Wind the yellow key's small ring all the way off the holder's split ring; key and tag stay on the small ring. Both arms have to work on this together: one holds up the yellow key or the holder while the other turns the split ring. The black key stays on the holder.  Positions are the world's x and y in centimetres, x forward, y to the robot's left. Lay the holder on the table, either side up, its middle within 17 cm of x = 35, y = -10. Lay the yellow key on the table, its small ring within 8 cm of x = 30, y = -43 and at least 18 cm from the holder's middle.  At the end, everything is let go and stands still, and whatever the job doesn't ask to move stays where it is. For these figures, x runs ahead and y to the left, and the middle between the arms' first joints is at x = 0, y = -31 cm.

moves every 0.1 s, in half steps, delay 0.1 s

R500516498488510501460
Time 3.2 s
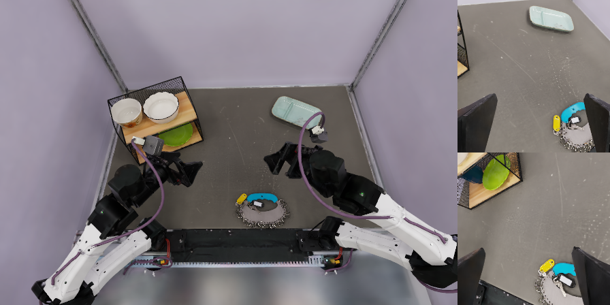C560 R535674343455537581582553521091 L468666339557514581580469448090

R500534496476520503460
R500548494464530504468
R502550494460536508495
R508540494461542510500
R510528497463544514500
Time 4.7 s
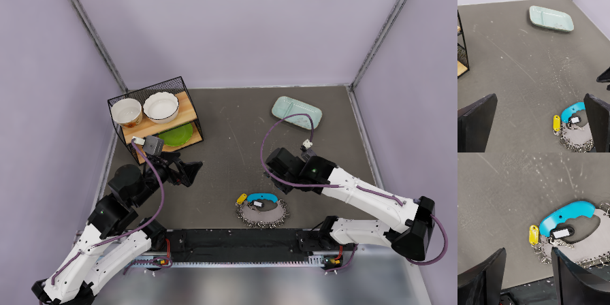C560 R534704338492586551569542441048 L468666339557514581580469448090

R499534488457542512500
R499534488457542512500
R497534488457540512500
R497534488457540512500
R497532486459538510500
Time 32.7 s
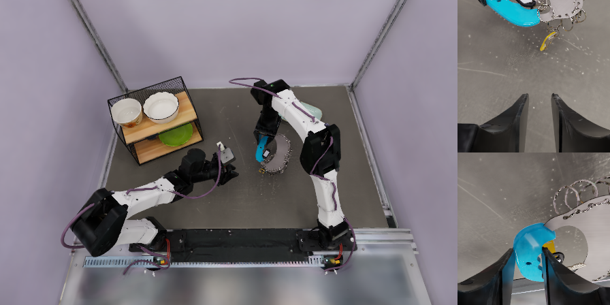C560 R530716380500600498593499462029 L504713349586536536540497408025

R514494529502488498490 L521482513508510494500
R515496525502490500490 L519482511506510494500
R515498519500494500490 L516478509506508494500
R515500515 L512472507508506492500
R513500515 L510472507508506492500
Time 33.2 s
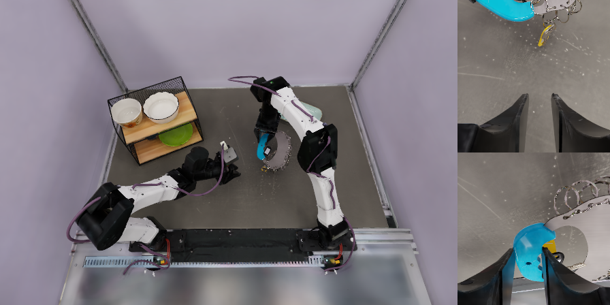C560 R530715382500600498595499468029 L506714350587537534537497407025

R511502517 L510474507508506492500
R509502517 L510474507508506492500
R507502514 L508476506506504494500
R506500508 L504482506504502496500
L500492504
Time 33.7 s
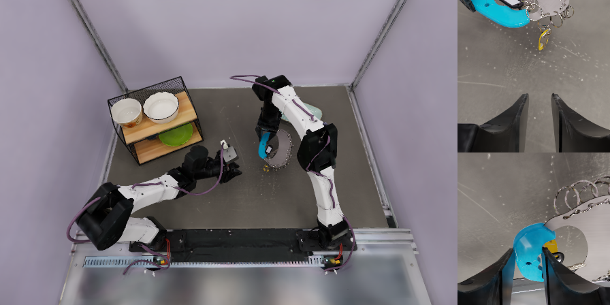C560 R532715384501600498595499468029 L507711350589533533535499406025

hold
hold
hold
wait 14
L515522513500512494500
L533542528503524488500
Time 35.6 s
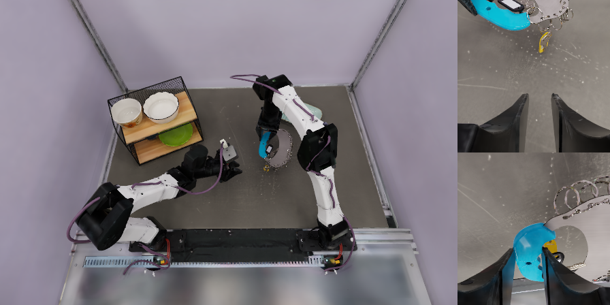C560 R532715384500600498595499468029 L507710351589532532534499406025

L537544528503526488500
L549544529507534484500
L561516527513538477500
L560502531517538475500
L555510521513530481500
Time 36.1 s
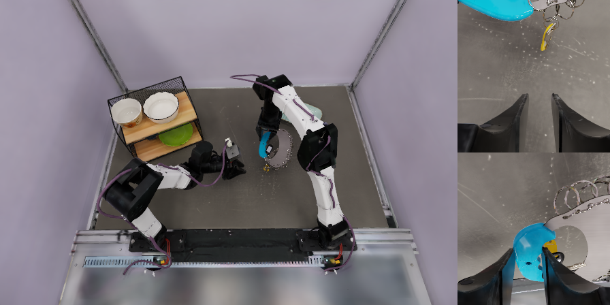C560 R532715384500600498595499468029 L513723357594530519522494403025

L550504507511526485500
L548502503511520487500
L542508500509518488500
L536512496506514492500
L532512494504514494500
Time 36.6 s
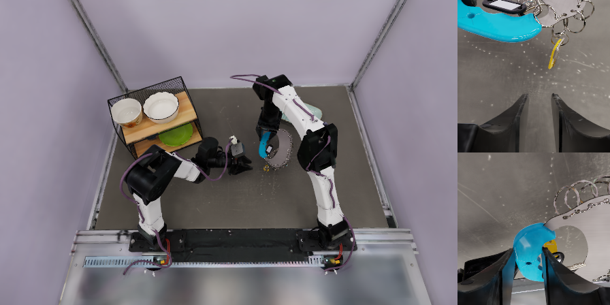C560 R532715384500600498595499468029 L519725361597522512512497401025

L531510492502512494500
L531510492502512494500
L529514490500512496500
L529514490500512498500
L525510487500510498500
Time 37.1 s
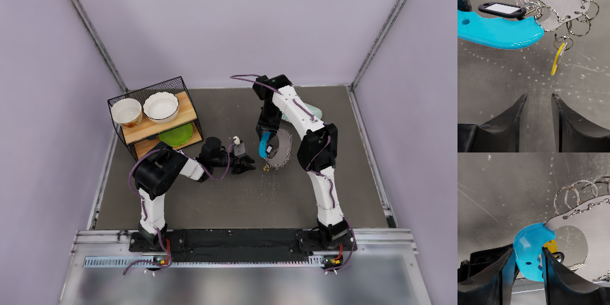C560 R532715384500600498595499468029 L522727362598520509509499400025

L519508487500508498500
L515510485498508498500
L513510487498508500500
L511512487498508500500
L511510487498508500500
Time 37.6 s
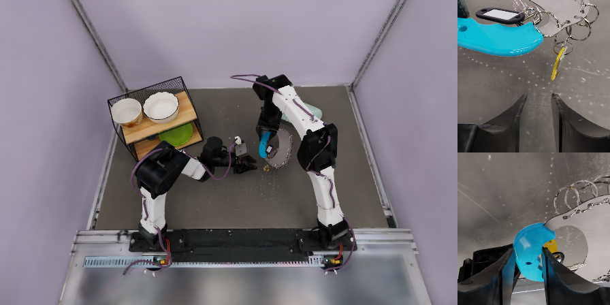C560 R532715384500600498595499468029 L524727363598519508508500400024

L509510486498506500500
L507506490
L504500496
hold
hold
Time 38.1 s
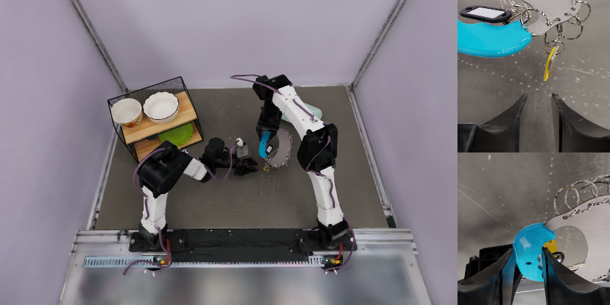C560 R532715384500600498595499468029 L525728361598519504505499400024

hold
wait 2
L515502491498506500500
L527504483498510500500
L529506482498512500500
L527508481498510502500
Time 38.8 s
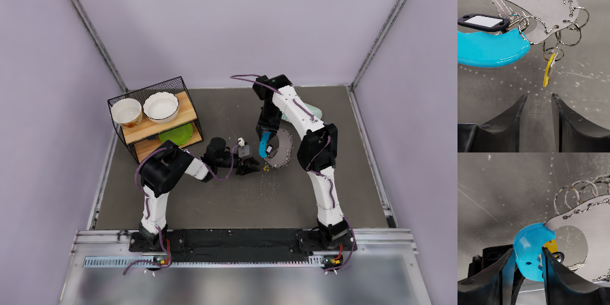C560 R532715384500600498595499468029 L527728360598518502502499400024

L523510487498506502500
L521510491
L514510493
L512510495
L514508501
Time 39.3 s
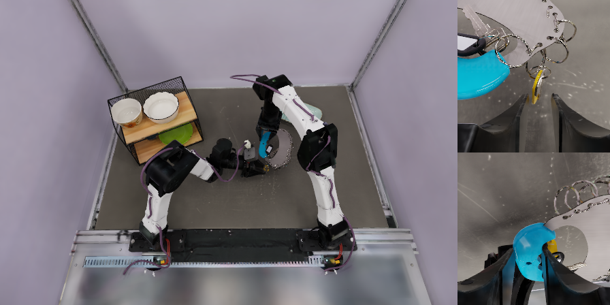C560 R532715384500600498595499468029 L532729358598517497497500400024

L516508503
L518510503
L512510505496496504500
L506508504496496504500
L502508506496494504500
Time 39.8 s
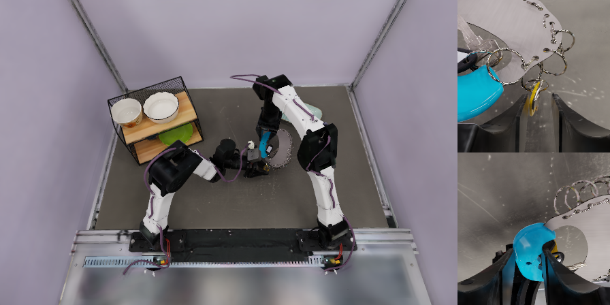C560 R532715384500600498595499468029 L535729357598517495495500400024

L498508504496494504500
L498508504496494504500
L498508504496494504500
L498508502496496504500
L498508500
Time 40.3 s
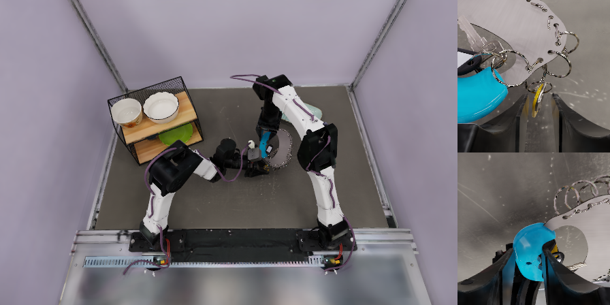C560 R532715384500600498595499468029 L536729358598517497497500400024

L498508498
L498506498
L498504498
hold
hold
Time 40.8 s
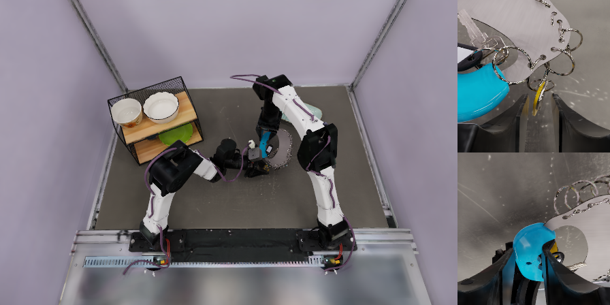C560 R532715384500600498595499468029 L535730358598518498498498400024

hold
hold
L500500500502500500495
L500500500502500500495
L500500500502500500495
L500500500500500500495
